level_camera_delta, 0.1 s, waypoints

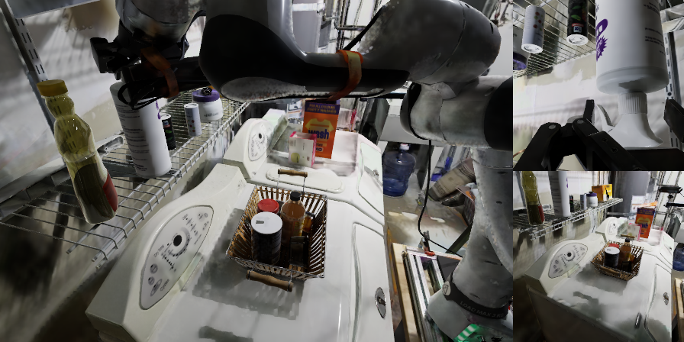R -218 108 504, -49 57 66, -79 1 -61, 66. Camera 650, 0 54 84, 100 0 0

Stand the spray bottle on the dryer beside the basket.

R478506518500498502501
